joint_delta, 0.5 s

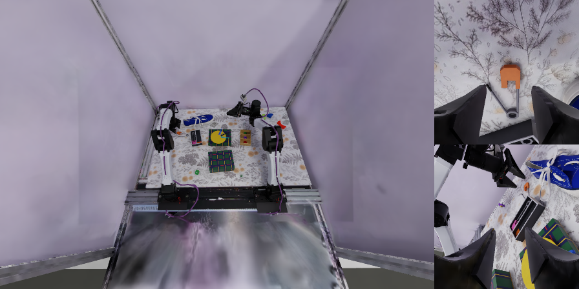R joints 8 140 105 35 -66 57, 545 -58 185, 28 96 1, 53 -15 -83, 34. L joints 4 148 141 -78 -13 -64, 501 351 47, 9 24 -97, 93 -36 0, 49. Camera -169 10 958, 50 2 -86, 0 -100 -2

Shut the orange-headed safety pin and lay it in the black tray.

R500500500500500500501 L500503467533498481489
